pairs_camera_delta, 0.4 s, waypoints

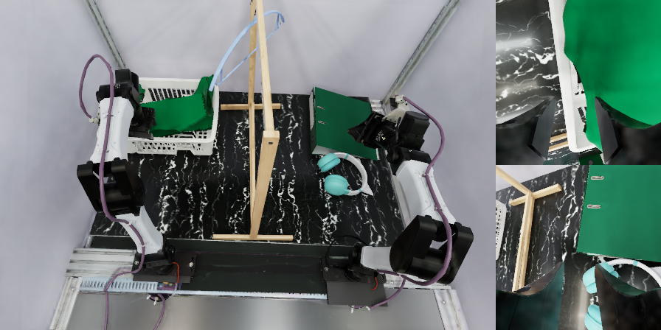R 358 -111 867, -27 -54 80, 89 17 42, 36. L -331 -118 890, -24 22 95, 3 -97 23, 47. Camera 918, 2 -50 -87

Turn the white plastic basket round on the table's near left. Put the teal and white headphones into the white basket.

R: position x=+47 y=+54 z=+45 rotation rx=-6.1 ry=+9.4 rz=-10.9 grip=-2 | L: position x=-3 y=+8 z=+7 rotation rx=-1.4 ry=-1.2 rz=-0.4 grip=-1
